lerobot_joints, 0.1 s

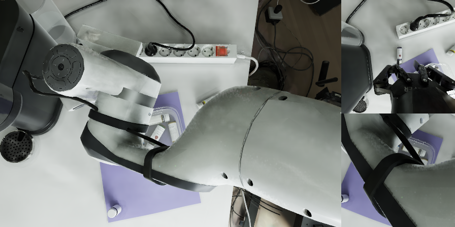R joints 5 51 -14 -79 -2 131 -92, 730 -109 85, 0 -22 -98, -100 3 0, 56. Camera 537 54 798, 6 -19 -98, -95 -31 0
{"j1.pos": 5.4, "j2.pos": 51.3, "j3.pos": -13.9, "j4.pos": -79.5, "j5.pos": -1.7, "j6.pos": 130.5, "j7.pos": -91.6, "grip.pos": 63}

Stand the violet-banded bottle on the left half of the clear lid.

{"j1.pos": 8.2, "j2.pos": 57.7, "j3.pos": -17.2, "j4.pos": -72.2, "j5.pos": -5.9, "j6.pos": 129.4, "j7.pos": -87.8, "grip.pos": 63}
